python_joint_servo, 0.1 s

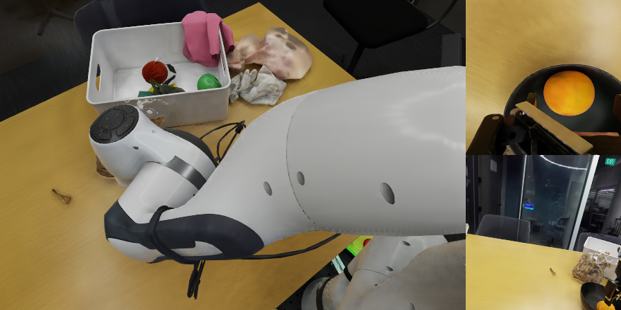R joints 12 -11 11 -147 2 136 3, 397 170 97, -1 0 -100, -32 95 1, 79. Camera 127 204 763, 37 -32 -87, -66 -75 0
arm.servo_j([0.216, -0.190, 0.185, -2.564, 0.040, 2.372, 0.048])
arm.gripper.move(0.079)

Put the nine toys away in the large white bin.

arm.servo_j([0.215, -0.192, 0.194, -2.555, 0.023, 2.370, 0.066])
